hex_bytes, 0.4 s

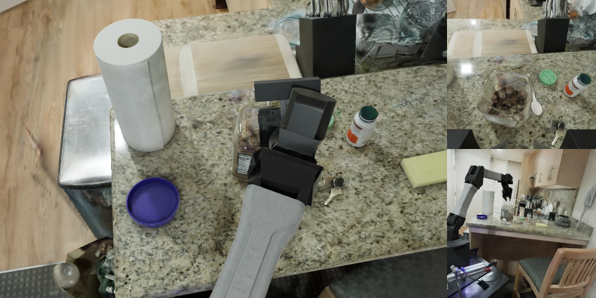R 111 592 394, 7 61 79, 99 -12 0, 33. Camera 817, 0 83 56, 100 -1 0

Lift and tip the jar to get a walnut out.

88C8F88207A984F8718FA
